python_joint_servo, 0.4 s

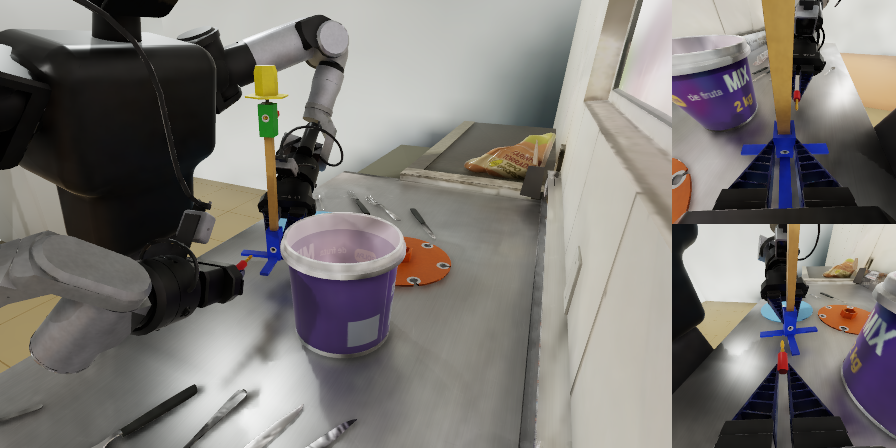R joints -69 -75 96 -110 3 -40 -38, 245 -34 69, -17 94 -30, 98 18 1, 13. L joints 77 140 25 -133 73 -43 109, 240 89 76, 27 -90 -35, -96 -29 0, 26. Camera 666 -477 424, -42 81 -41, 89 46 0
right.servo_j([-1.208, -1.309, 1.675, -1.922, 0.050, -0.690, -0.655])
right.gripper.move(0.013)
left.servo_j([1.339, 2.439, 0.428, -2.328, 1.275, -0.749, 1.904])
left.gripper.move(0.026)

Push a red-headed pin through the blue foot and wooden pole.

right.servo_j([-1.207, -1.292, 1.677, -1.923, 0.050, -0.667, -0.654])
right.gripper.move(0.000)
left.servo_j([1.329, 2.477, 0.440, -2.316, 1.251, -0.750, 1.875])
left.gripper.move(0.000)
